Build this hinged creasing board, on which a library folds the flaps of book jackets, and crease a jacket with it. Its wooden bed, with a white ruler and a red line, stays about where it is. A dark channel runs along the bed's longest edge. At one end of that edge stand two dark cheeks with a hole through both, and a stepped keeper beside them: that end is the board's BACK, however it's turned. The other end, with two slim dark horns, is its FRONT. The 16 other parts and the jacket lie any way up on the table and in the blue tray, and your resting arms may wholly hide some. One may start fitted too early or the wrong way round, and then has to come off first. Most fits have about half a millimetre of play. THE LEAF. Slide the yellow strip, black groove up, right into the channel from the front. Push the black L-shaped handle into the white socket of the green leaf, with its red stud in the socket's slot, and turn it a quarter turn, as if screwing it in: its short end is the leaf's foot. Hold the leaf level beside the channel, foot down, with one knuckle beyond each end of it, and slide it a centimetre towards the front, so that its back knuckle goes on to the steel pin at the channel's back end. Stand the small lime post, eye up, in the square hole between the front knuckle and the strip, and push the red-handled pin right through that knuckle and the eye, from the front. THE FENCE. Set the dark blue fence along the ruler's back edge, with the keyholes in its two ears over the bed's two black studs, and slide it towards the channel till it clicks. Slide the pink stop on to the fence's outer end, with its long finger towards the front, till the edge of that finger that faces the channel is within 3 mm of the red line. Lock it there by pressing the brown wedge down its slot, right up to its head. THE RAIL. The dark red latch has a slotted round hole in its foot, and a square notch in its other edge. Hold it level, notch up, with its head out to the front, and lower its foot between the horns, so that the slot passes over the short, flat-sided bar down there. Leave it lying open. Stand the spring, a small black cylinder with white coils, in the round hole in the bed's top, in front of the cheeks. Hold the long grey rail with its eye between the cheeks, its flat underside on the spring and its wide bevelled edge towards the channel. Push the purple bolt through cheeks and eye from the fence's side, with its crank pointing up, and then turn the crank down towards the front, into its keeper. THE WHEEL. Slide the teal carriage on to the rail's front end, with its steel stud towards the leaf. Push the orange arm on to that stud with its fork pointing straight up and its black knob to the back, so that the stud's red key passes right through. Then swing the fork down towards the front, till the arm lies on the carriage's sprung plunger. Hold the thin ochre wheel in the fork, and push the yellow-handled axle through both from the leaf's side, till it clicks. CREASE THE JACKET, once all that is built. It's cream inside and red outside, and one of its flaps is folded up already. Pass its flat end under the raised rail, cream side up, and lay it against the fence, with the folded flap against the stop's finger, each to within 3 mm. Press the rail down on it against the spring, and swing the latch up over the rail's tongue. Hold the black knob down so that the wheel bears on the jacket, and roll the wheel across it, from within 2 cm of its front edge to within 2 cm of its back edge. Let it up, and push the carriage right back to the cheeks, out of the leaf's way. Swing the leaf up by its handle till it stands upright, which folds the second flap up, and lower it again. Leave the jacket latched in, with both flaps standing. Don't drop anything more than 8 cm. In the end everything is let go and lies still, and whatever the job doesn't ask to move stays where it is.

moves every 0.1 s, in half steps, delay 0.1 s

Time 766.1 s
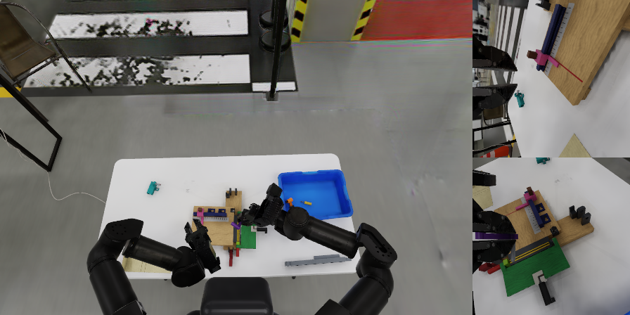C561 R498794342456589512576544452009e598726288 L445797342464567566414503450021e398720300

R490500483492510506491e498530481
R491498494496502505491
R495496504
R497496502
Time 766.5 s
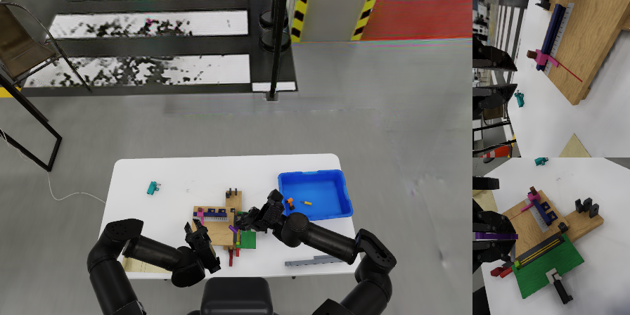C561 R497794338454588510571544445009e598730285 L445797342464567565414503450021e399719300

R496496501
R496496501
R497496502
hold
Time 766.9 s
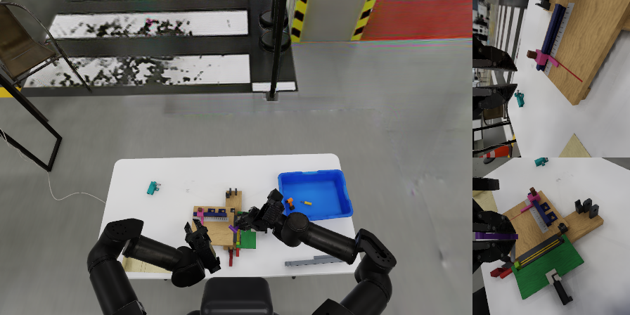C561 R496794339453588510571544445009e598730285 L445797342464567565414503449021e399719300

hold
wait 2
L517492492500504490516
L534484485497506480516
L563466467497510462513
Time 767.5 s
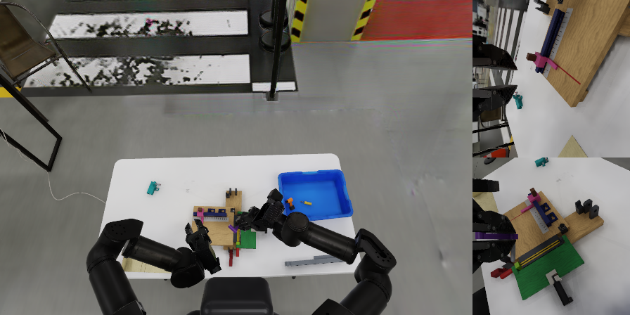C561 R496794339453588510571544445009e598730285 L447797340468569566413507451028e397719299

L589450458496514448505
L598446451495518441500
L597444449495518441500
L595448446492516443500
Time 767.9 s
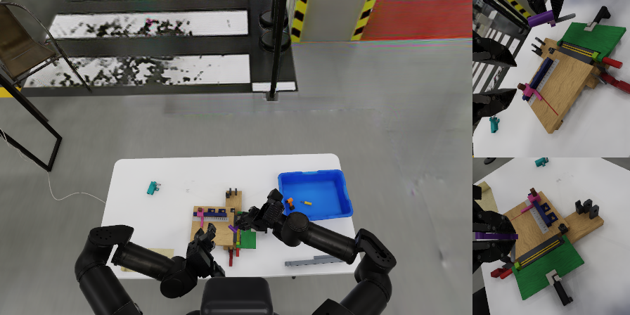C561 R496794339453588510571544445009e598730285 L465788333503576565416537460036e390718294

L596446447492516443500
L579464465495512454500e473524461
L561484481496508468500e485528471
L535504496498504484500
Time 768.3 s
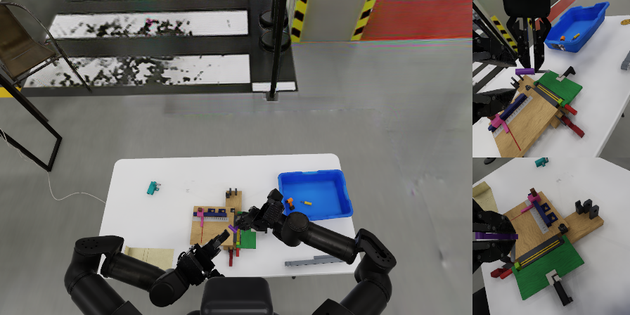C561 R496794339453588510571544445009e598730285 L483779324536571560431564466036e383719287

L516510508
L503510508
L502502503
hold
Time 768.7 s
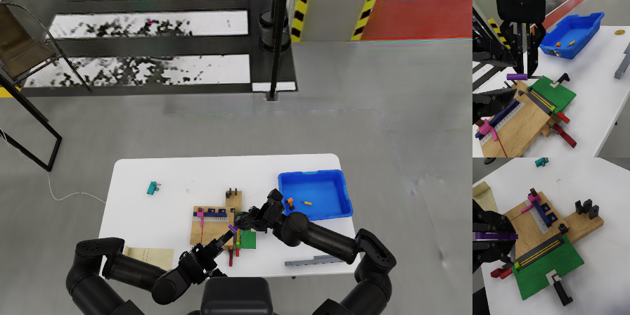C561 R496794339453588510571544445009e598730285 L486781325540570559433566467036e384722286

hold
L508510511
L515520519
L510518517
L508514514
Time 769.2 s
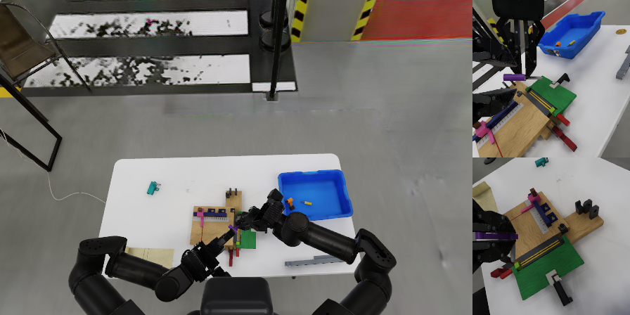C561 R496794339453588510571544445009e598730285 L487783327540570559433567467036e385723287

L510514513
L508512511
L507512510
L507510510
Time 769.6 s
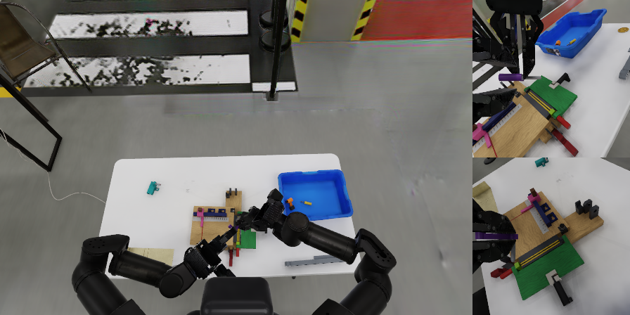C561 R496794339453588510571544445009e598730285 L489786330540570560433567467036e387724288

L506510508
L506510508
L504508505
L504502502
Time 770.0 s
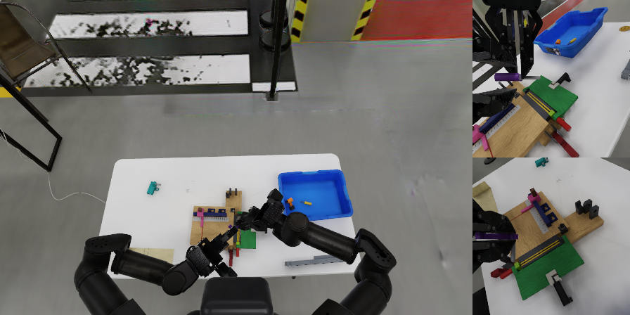C561 R496794339453588510571544445009e598730285 L490788331540570560433567467036e388725289

hold
hold
hold
hold
L500502500500500503464
